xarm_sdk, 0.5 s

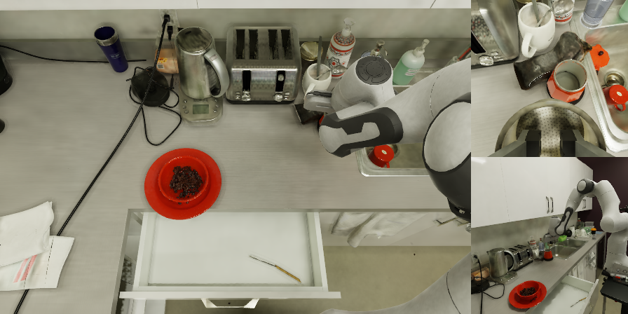R 605 -77 408, 30 -5 -95, -18 -98 0, 15. Camera 90 212 1141, 45 1 -89, 0 -100 -1
arm.set_servo_cartesian([604.7, -76.9, 408.3, -179.9, -17.8, -10.2])
arm.set_gripper_position(161)

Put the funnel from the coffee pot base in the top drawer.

arm.set_servo_cartesian([491.9, 138.3, 323.1, -188.8, -0.3, -6.6])
arm.set_gripper_position(468)
